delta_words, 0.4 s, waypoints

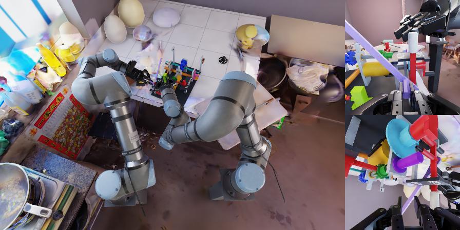R -70 893 712, -18 39 90, -96 12 -24, 27. L -157 979 755, 88 28 -38, -42 11 -90, 15. Camera 1068, -2 89 47, 100 2 0

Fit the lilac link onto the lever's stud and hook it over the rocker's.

R left 1 down 1 tipaway 0 open 1 L right 3 down 6 away 8 tipnear 12 tipleft 6 close 15
